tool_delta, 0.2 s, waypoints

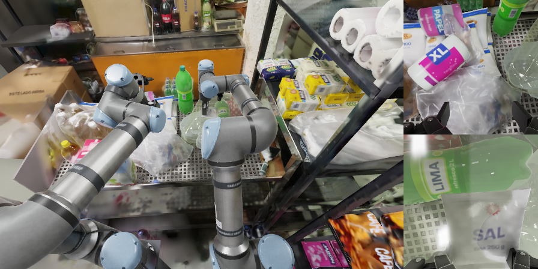R 11 801 857, 0 100 1, -11 1 -99, 69. L -266 617 668, 0 91 42, 100 0 -1, 87. Camera 940, -1 76 65, 100 2 0

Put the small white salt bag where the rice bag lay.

R455420551499500540460 L500501501500500500501
